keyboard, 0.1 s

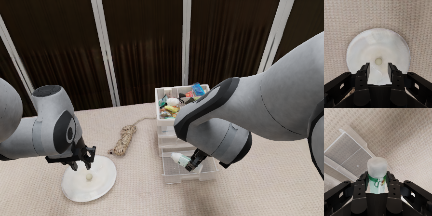R 84 681 472, -35 93 10, -54 -11 -83, 34. L -299 683 471, 1 100 0, -100 1 -8, 36. Camera 799, -2 67 74, 100 3 0

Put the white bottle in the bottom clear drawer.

R> d6 w8 x34 L> x1
